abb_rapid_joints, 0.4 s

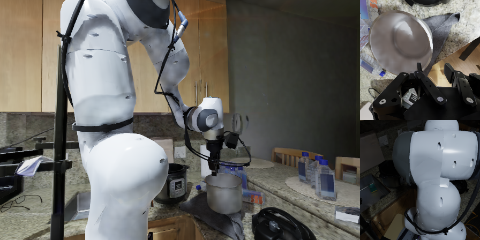R joints 2 -10 13 -148 16 152 -111, 475 137 263, 24 13 -96, -88 -40 -27, 48. Camera -81 -309 480, 61 79 4, 79 -61 -2
MoveAbsJ [2.2,-9.8,13.4,-148.2,16.0,152.2,-111.4], vmax, fine, tool0;
g_MoveTo 47.7;

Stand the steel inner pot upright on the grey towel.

MoveAbsJ [-0.6,-16.2,13.5,-144.1,9.9,134.6,-106.3], vmax, fine, tool0;
g_MoveTo 47.2;
